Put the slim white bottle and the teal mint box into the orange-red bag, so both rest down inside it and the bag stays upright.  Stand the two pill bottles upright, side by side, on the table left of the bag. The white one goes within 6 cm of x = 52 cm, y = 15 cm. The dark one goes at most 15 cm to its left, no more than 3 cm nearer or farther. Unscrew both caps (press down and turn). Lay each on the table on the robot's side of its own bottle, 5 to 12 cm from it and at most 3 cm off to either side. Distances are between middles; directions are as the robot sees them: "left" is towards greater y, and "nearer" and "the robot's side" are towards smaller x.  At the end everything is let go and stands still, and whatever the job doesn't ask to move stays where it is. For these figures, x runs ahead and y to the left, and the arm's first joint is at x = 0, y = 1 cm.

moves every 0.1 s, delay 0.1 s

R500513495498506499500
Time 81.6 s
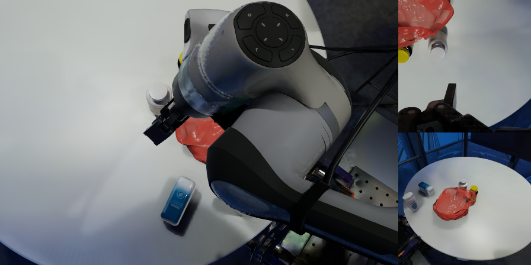C575 R490704314468595507437485423088e607628240

R500527491495513498500
R499538486494518496500
R498544485493521496500
R497545486494522496495
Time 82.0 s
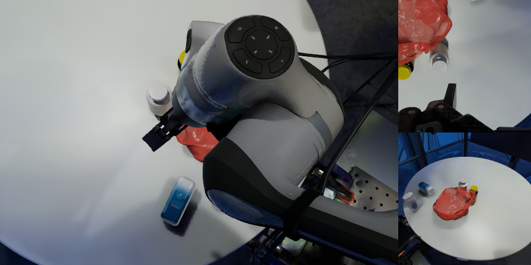C575 R491713310473596505427483434088e605628240

R498545487494523497495
R498544487494523497493
R499544487494524497500
R499543487494524497500
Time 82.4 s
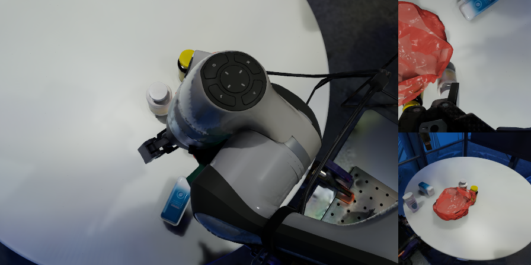C575 R490725306478597505415483450082e601627241

R498543486494524497500
R498543486494524496500
R497544486495524496500
R497544487495524496495
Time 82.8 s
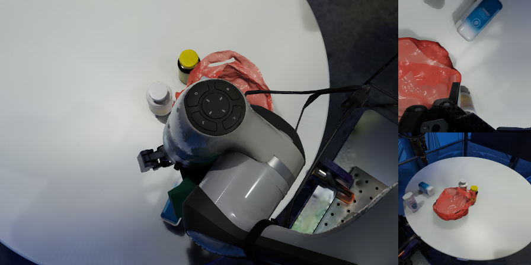C575 R491738301484599504405485472081e595627243

R497544487496524496495
R498545488496524496494
R498545488497524496500
R499545489497523495500
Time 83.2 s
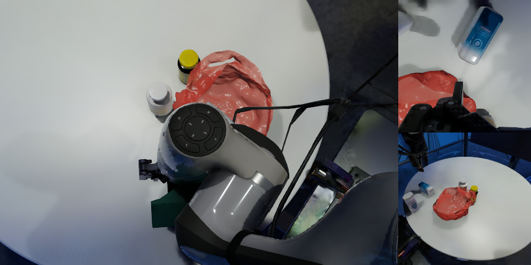C575 R490753295490599501401490499074e586627248

R499545489498523495500
R498532494499516496500
R498529495499515497500
R498526497500515497500
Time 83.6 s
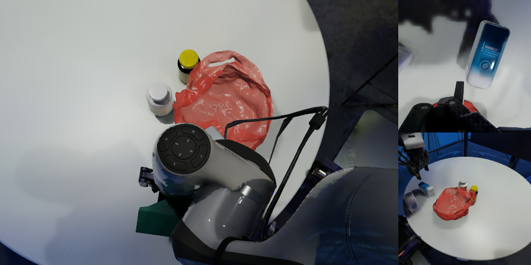C575 R490765292495600500402495518074e578628253

R498525497500515497500
R497518498500510498500
R497517499500509498494
R496514500500508498494
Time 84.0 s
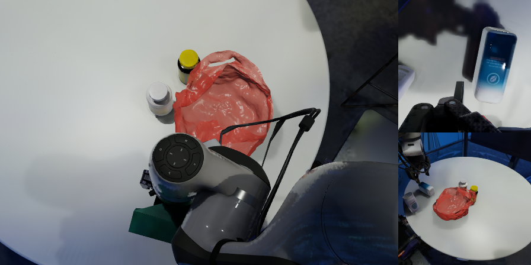C575 R491772290497600500404498529073e574629256

R495513500501508499500
R494511500501507499500
R494510500500506499500
R494510500500505499500
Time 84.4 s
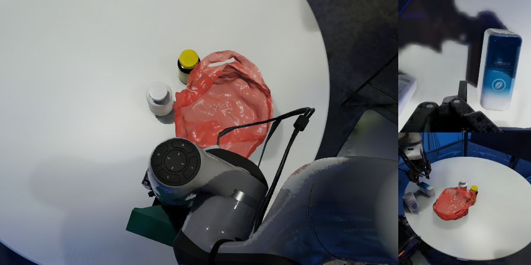C575 R491775290499600500407499536068e571630258

R494509500500505499500
R494509500500505499500
R494506500501504499500
R493503501
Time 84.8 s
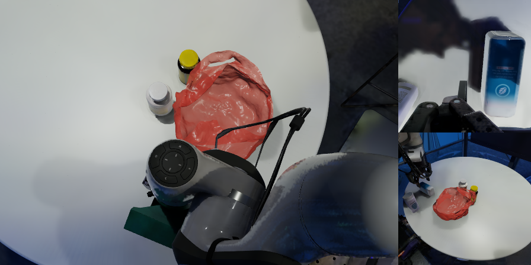C575 R491778289500600499408501540068e569631260

R493501501
R494500501
R494500501
R495500500
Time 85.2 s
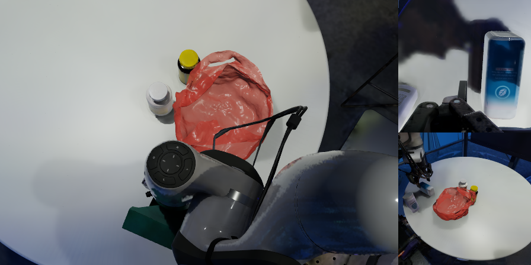C575 R491778289501600500409501541068e568631261

R495500500
R497500500
hold
hold
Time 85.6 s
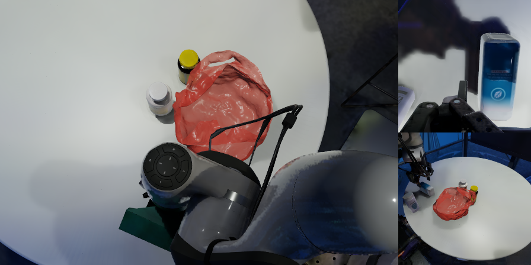C575 R490778289500600500409500541068e567631261

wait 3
R500509503
R499516505
R498519505499501500500
R498520503
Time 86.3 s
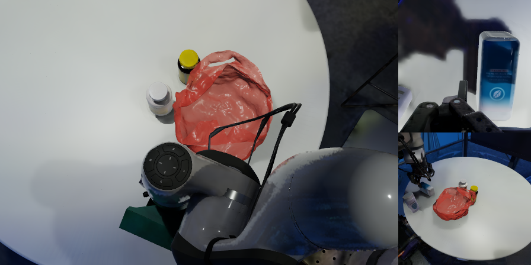C575 R490780290500600501409500541068e566632262

R498518501
R498516500
R498513499
R498510499
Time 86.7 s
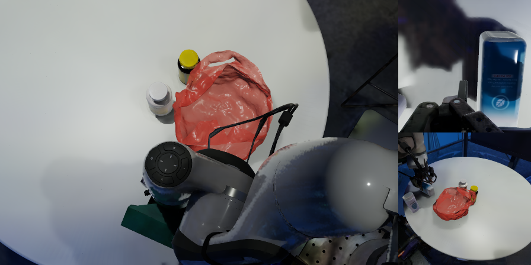C575 R490786291500600500409501542068e562634266

R498509500
R498509500
R499508500
R499506500
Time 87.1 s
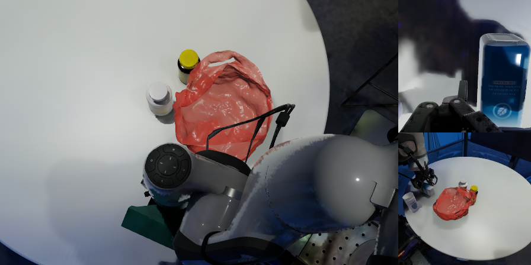C575 R489789291500600500409501542068e560636267

R499503500
hold
hold
R499500500500500501460
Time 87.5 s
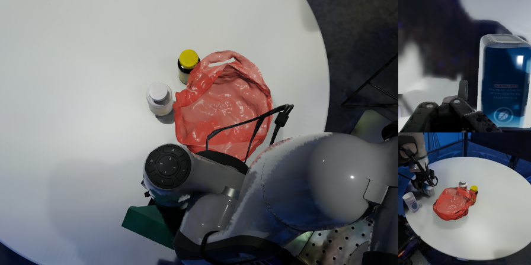C575 R489790291500600500409501542068e559636268

R499500500500500500460
R500500500500500500460
R501500499500500500460
R501500500500500500460
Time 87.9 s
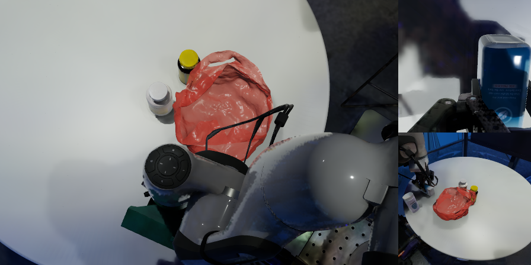C575 R489790291500600500409500542042e559636268

R501500500500500500460
R501500500500500500460
R501500499500500500460
hold
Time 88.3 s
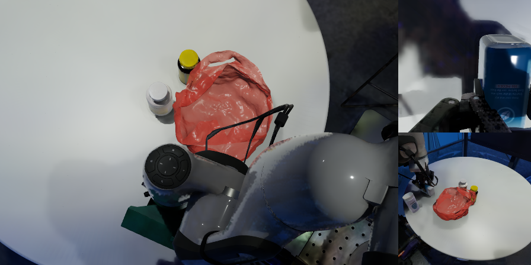C575 R489790291500600500409500542040e559636267

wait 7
R501486500
R501472500500502500490
R502458502500505500490
R504448502500508500490
R507443506500509499490
R511443508499510499490
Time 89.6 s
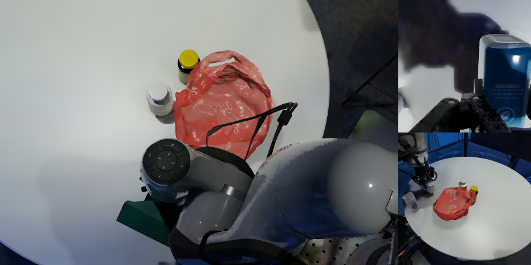C575 R488782292499600500411499546040e564633264

R516448515499511499490
R519452521499511499490
R522460528499511499490
R524466531499511500490
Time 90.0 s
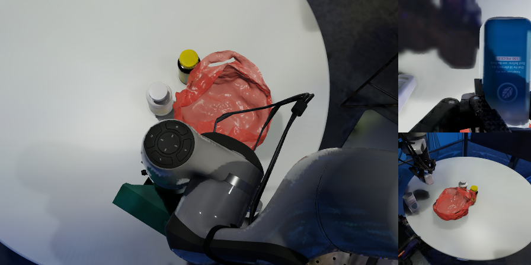C575 R491768297500600501416499555040e573629258

R524473534498512500490
R525478535498511500490
R525484536497511499490
R524488537497511499490
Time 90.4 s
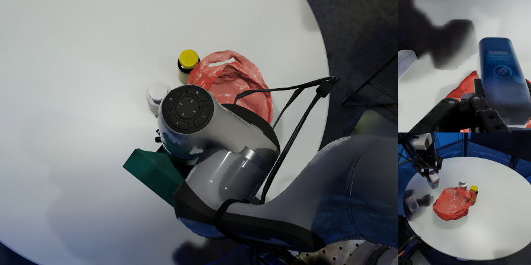C575 R497762308499600502423498564040e579628256

R523490538498510500490
R522492539498510500490
R522493540498509499490
R521495541498509499490
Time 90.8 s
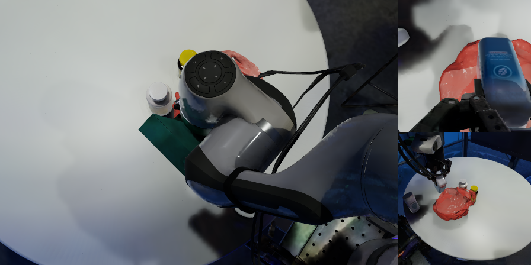C575 R505760321499600502433498574040e580628258

R514496530498506499490
R512499528498505499490
R511500526498504498490
R511501526498504498490
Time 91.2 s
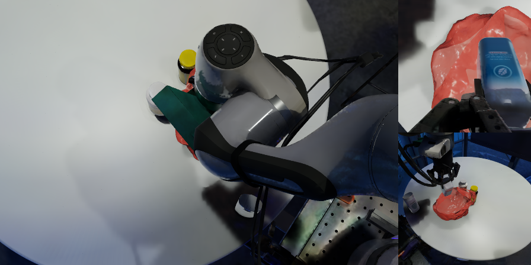C575 R509760329499600502439498579040e580628260

R509500522498502498490
R508501519498502498490
R507502517498502499490
R506502515
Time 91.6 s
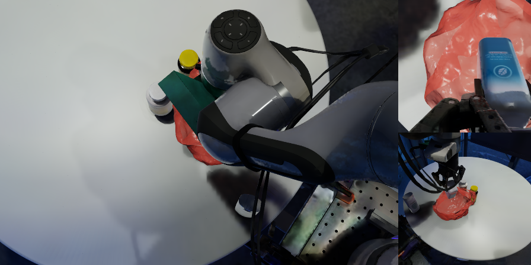C575 R512761334499600501442498582040e580629263

R506502515498501499490
R504502515499501499490
R504502514
R504502514499501499490
